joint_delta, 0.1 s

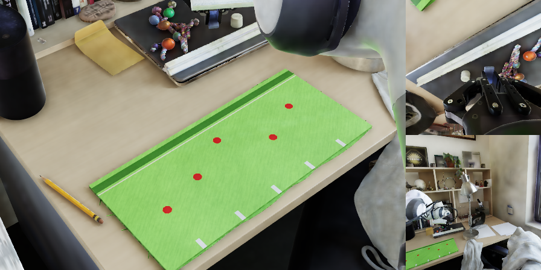R joints 17 63 10 -62 -13 142 11, 784 332 63, 30 12 -95, -30 95 3, 20. Camera -151 173 701, 69 13 -71, 18 -98 -1

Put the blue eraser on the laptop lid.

R503538500549502482493480
